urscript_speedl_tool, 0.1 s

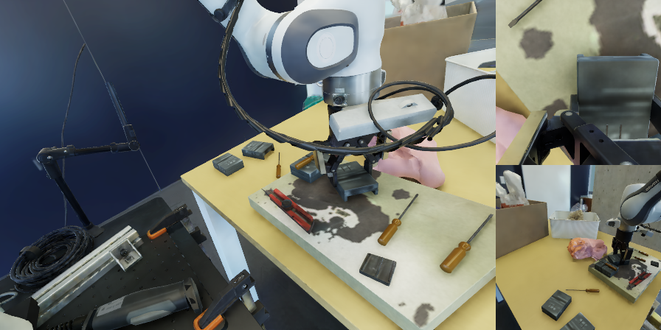R 145 315 413, 0 100 0, -100 0 -8, 66. Camera 377, -11 49 86, 97 22 0

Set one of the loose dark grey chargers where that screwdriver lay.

speedl(in_tool([0.000, 0.000, 0.000, 0.00, 0.00, 0.00]), a=5)
rq_move(178)
